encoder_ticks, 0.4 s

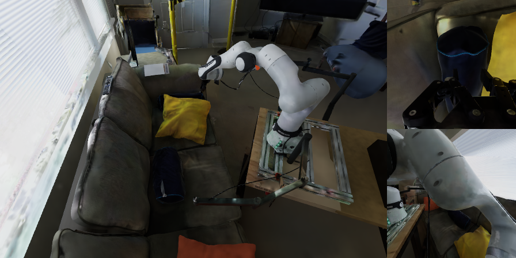R joints -38 71 2 -69 19 154 -73, 637 -460 398, 30 -3 -95, -32 94 -13, 44. Camera 225 790 1360, 24 -62 -75, -93 -36 0
1615,2855,2076,1258,2264,3801,1221,44

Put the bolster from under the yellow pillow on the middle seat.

1605,2949,2092,1380,2262,3779,1204,44
